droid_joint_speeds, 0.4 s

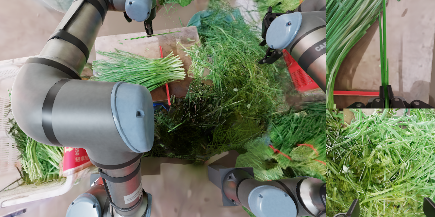R joints -86 -104 -96 -70 90 -72, 577 -393 181, 0 0 -100, 97 -23 0, 87. L joints -96 -132 -64 -75 90 -105, 742 98 112, -1 0 -100, 99 16 -1, 7. Camera 222 60 738, 22 -3 -98, -3 -100 2

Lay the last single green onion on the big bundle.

[0.00, 0.00, 0.00, 0.00, 0.00, 0.00, 0.00, 0.02, 0.09, -0.15, 0.07, 0.00, 0.02, 0.92]
